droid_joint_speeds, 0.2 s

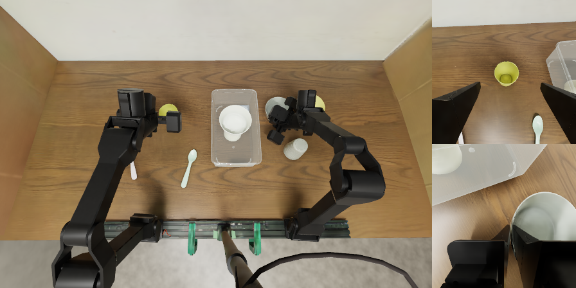R joints -4 110 62 -16 -21 -64, 419 -214 39, 42 33 -84, 85 -47 24, 2. L joints -4 75 58 -32 1 0, 362 221 203, 66 -5 -75, -7 -100 1, 86. Camera 62 31 788, 32 -1 -95, 0 -100 0

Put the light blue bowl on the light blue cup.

[0.05, -0.45, 0.00, -0.39, 0.17, 0.31, 1.00, 0.00, 0.00, 0.00, 0.00, 0.00, 0.00, 0.00]
